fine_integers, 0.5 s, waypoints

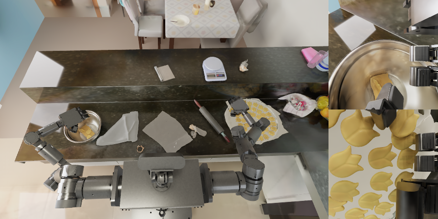R 608 -623 23, 15 -21 -96, -97 18 -19, 40, tips -60 -66 137, -68 -114 135, -44 -131 133, -6 -90 63. L 443 548 195, 9 36 -93, 92 -39 -6, 23, tips -57 91 119, -57 117 115, -35 143 124, -11 105 33. Camera -102 6 1257, 50 -3 -86, -4 -100 2
60808,-62251,2329,19624,-23958,4130,3985,-6009,-6631,13677,-6835,-11377,13501,-4405,-13062,13311,-570,-8978,6316,44292,54825,19497,-23846,-15680,-4128,2290,-5697,9145,11937,-5749,11709,11487,-3465,14299,12381,-1094,10485,3260

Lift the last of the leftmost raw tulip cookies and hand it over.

60807,-62152,2038,19625,-23954,4140,3577,-6024,-6922,13458,-6678,-11060,13296,-4243,-12709,13102,-572,-8970,6292,44121,54711,19164,-23904,-15605,-4106,2427,-5687,9154,11921,-5734,11665,11456,-3443,14242,12359,-1103,10486,3229
